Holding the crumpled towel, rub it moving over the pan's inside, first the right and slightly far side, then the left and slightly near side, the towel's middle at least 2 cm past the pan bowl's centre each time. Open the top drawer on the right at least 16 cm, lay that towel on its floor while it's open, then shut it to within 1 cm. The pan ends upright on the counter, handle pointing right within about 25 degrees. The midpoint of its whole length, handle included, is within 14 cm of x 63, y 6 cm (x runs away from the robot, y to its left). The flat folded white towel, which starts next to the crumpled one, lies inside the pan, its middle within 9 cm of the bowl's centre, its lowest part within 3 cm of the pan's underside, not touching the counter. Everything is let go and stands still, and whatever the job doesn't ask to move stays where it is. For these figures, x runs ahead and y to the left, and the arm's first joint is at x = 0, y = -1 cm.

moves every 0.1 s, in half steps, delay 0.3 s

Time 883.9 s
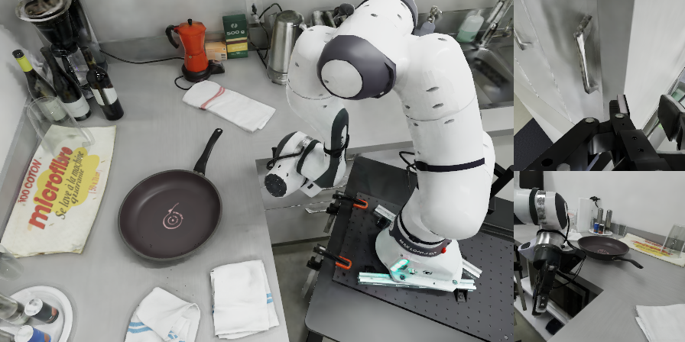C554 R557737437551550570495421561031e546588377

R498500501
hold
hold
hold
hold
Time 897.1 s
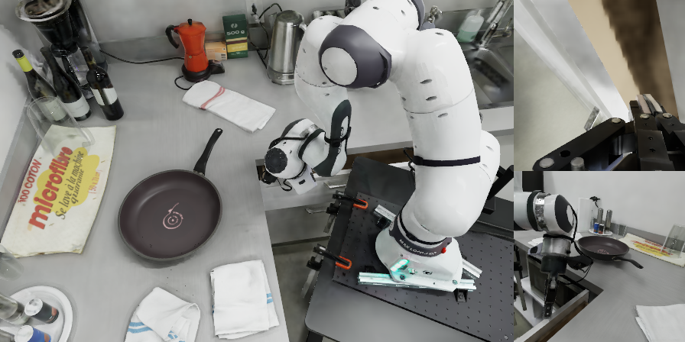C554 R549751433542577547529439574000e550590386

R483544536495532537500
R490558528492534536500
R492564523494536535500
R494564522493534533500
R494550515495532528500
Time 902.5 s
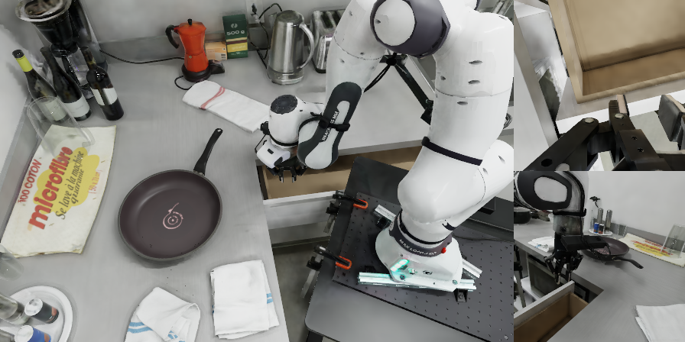C554 R524739413509600502599491489037e571578387

R427404458504548500518
R427418453504546500509
R435438456504538500500
R435454447503536501500
R434462438503534501500
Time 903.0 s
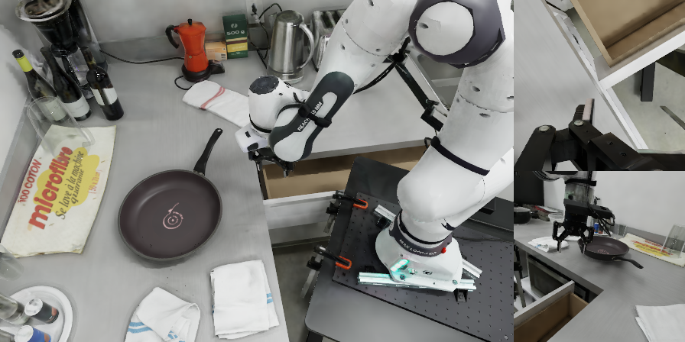C554 R511720405509600500591492459080e575569372

R434468433503532501500
R433474427503532501500
R433478423503532501500
R433482418501532502500
R447484440500524500500
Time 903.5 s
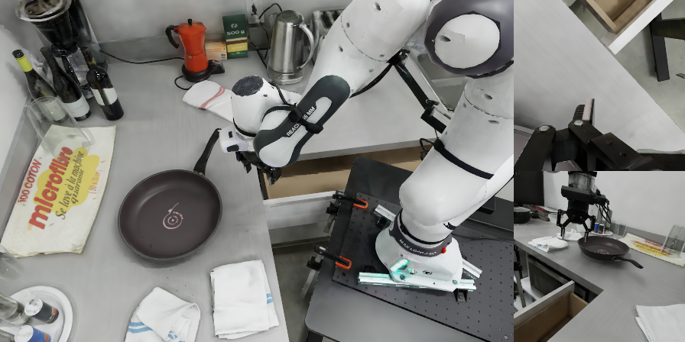C554 R501714394508600500580494441080e575567365

R446486438500524500500
R443488433500526500500
R435490422500530500500
R444492435498522501500
R442494431498524501500
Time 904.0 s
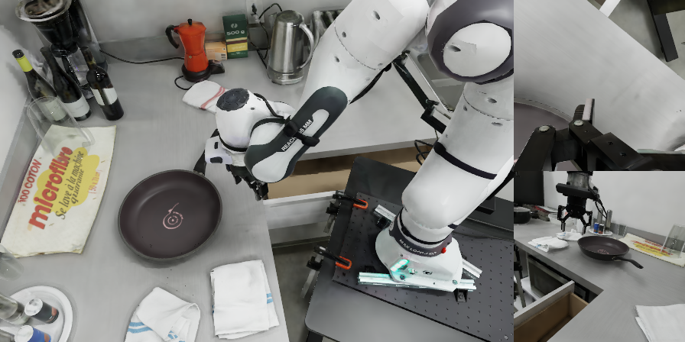C554 R493712382507600501570496429080e573567362

R438496429498526501500
R433496418498530501500
R440498432497522499500
R439498430499522498500
R437498430499524498500
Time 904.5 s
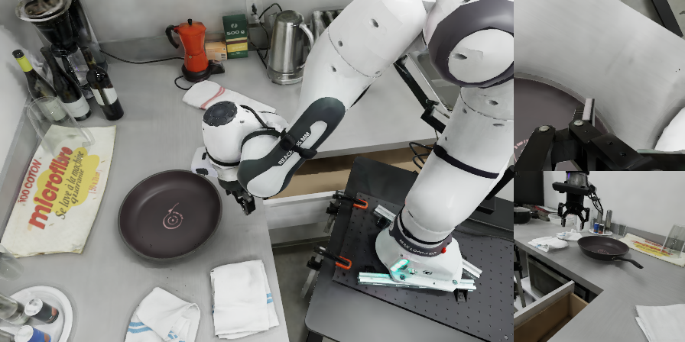C554 R486710370505600501558498419080e570568360

R432498421500528500500
R442500438500522500500
R442502438502522499500
R439502438502524499500
R433502427504526498500
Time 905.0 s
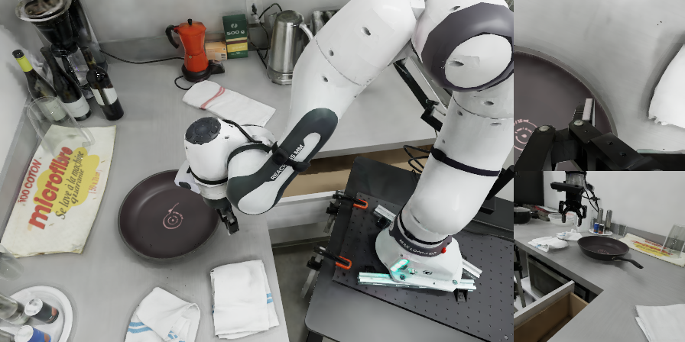C554 R478709356504600499545497411080e566569359

R442502443504520498500
R441504441504522498500
R438504440504524500500
R431504433504528500500
R444506446504520500500
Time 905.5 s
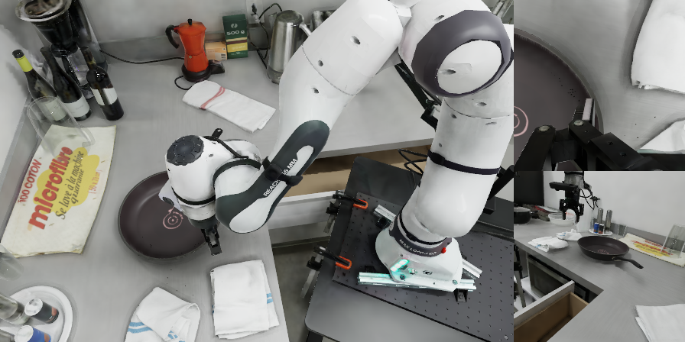C554 R471708343503600498533497405080e561571358

R442506443504522498500
R438506440504524498500
R431504431506528499500
R441506446506522499500
R439508442506522499500
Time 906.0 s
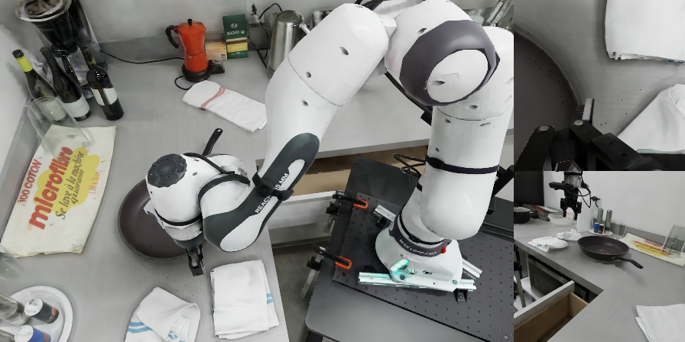C554 R463707331502600498519497402080e556574356

R438510440506524499500
R431508433506528499500
R441510446506522499500
R443512449506520499500
R447512456506518499500
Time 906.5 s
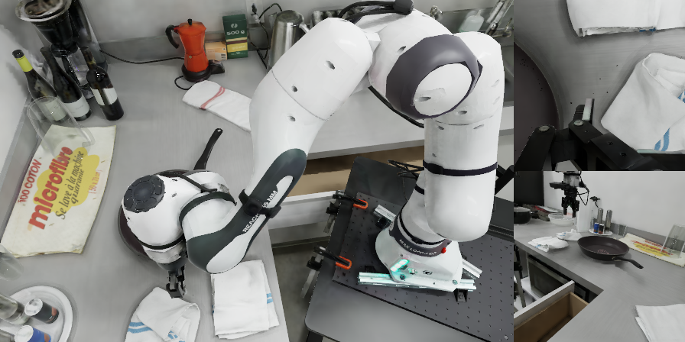C554 R456706319501600498504498400080e550577353

R447512461506518499500
R451512465506516499500
R457512471506514499500
R461514478506512499500
R465514482506510499500
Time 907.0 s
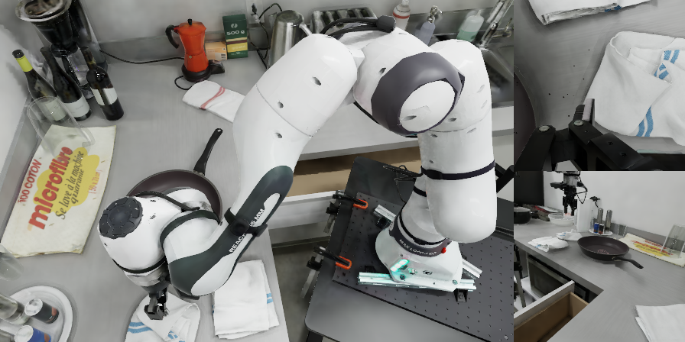C554 R449706308501600498492498400080e545581349

R467514486507510501500
R470514487509508500500
R471512488509508500500
R473512488508508498500
R474512494506506499500
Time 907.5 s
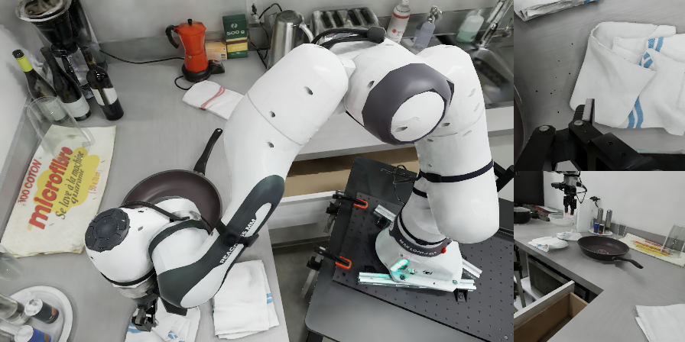C554 R446705303501600497486498401080e542584347

R477514499506504499500
R481514503506504499500
R482514505506502499500
R484514504506502499500
R484514504506502499500
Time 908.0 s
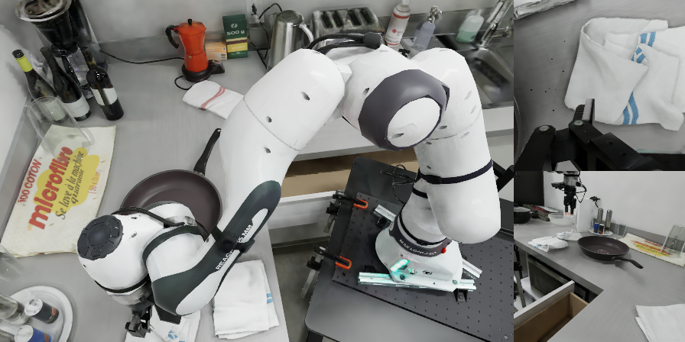C554 R444705301501600498484498401080e540585346

R488512502506502499500
R491510500
R493506499
hold
hold
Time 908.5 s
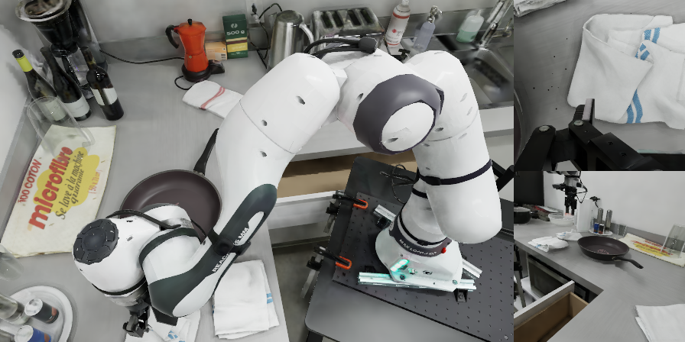C554 R442707301501600500483500402080e539587345

R502496504
R504496503
R505498502
R505498502
R505498502
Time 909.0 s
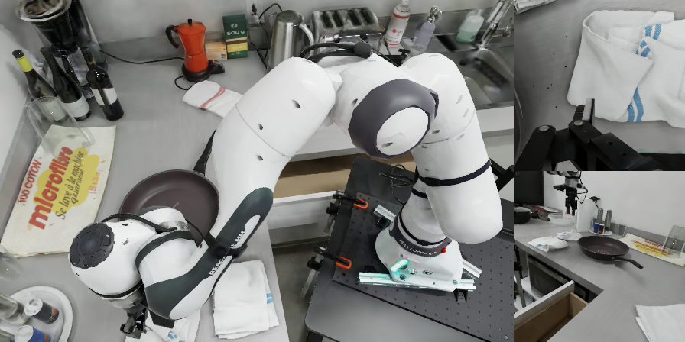C554 R441707301501600501482501402080e538588345

R505498502
R505498502
R505498502
R502510504
R498520505
R490548510
R478574514
R475576509
R465588503
R460594497496502505500
R459584495497502506500
R460590494497502506500
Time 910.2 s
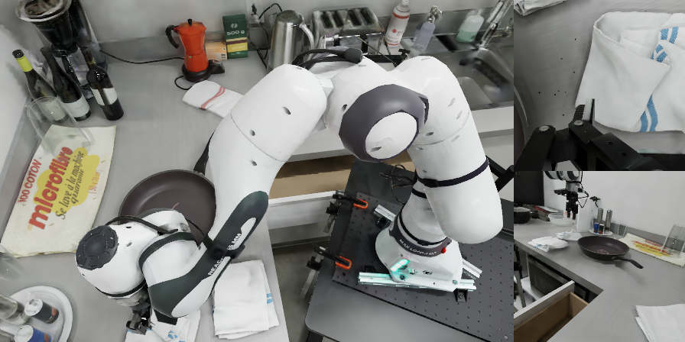C554 R442715305503600503482503402080e535591345

R464588492497502506500
R467576490497502506500
R471570488496500505500
R473562488497500506500
R473554488497500506500
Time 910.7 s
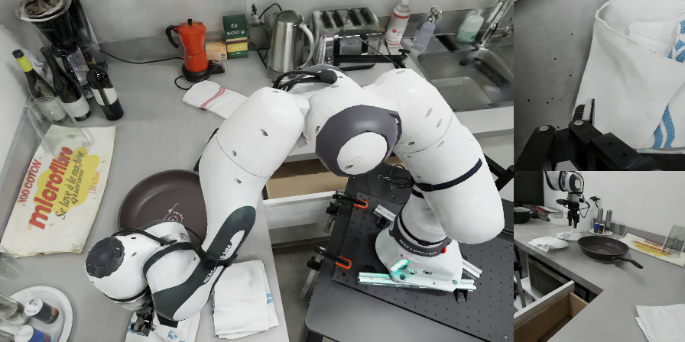C554 R440729306503600502482503402080e530599345

R474546489498500505500
R476540490
R476536490498502505500
R478534489497502506500
R478532489497502506500
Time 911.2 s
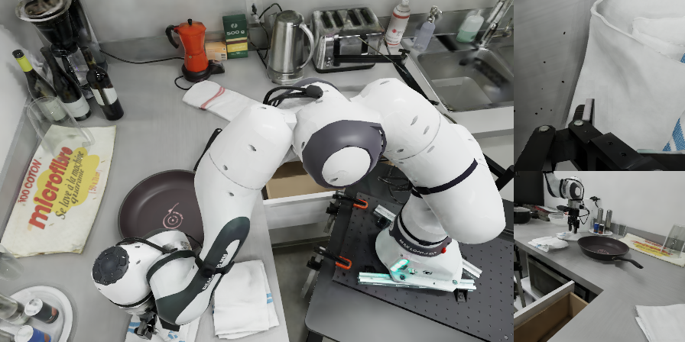C554 R439738306504600502482503402080e526605344

R479532491497502506500
R481536490497502506500
R481536490
R484534491
R484532491
